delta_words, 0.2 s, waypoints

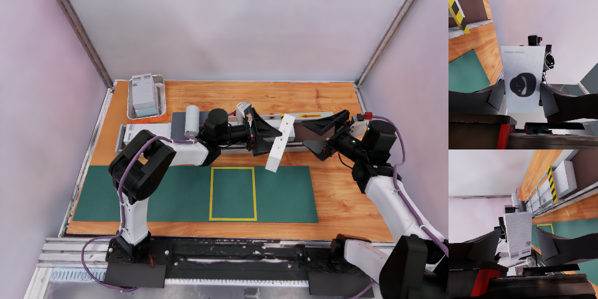R 239 636 429, -57 26 78, 26 96 -14, 85. L 145 653 414, 99 2 13, 1 -100 3, 79. Camera 855, -2 86 51, 100 2 0

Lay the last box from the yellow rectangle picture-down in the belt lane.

R left 2 up 2 near 2 tipaway 1 ccw 1 open 1 L down 1 tipaway 0 close 12
